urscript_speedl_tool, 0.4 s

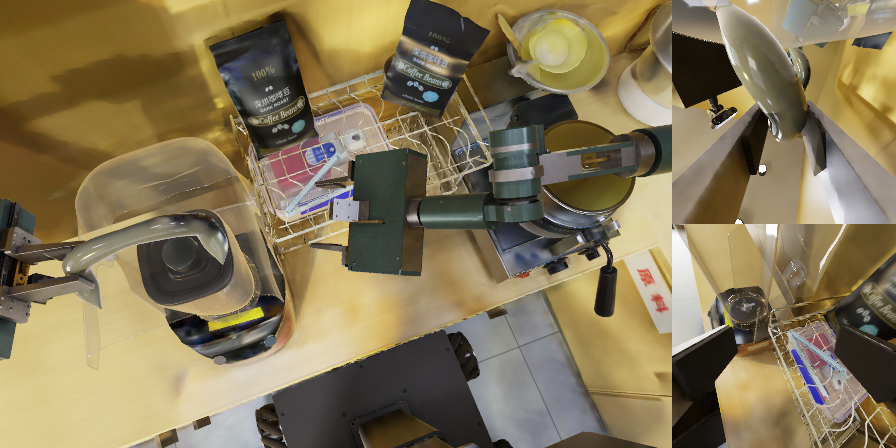R -16 666 211, -72 67 19, 7 -21 98, 79. L -247 461 96, 98 -14 11, -9 15 98, 26. Camera 1070, 0 96 29, 100 0 0

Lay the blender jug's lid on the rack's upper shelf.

speedl(in_tool([0.036, -0.035, 0.000, -0.13, 0.26, 0.20]), a=5) # right
rq_move(1) # right
speedl(in_tool([-0.020, 0.036, -0.008, -0.02, -0.05, -0.16]), a=5) # left
rq_move(181) # left
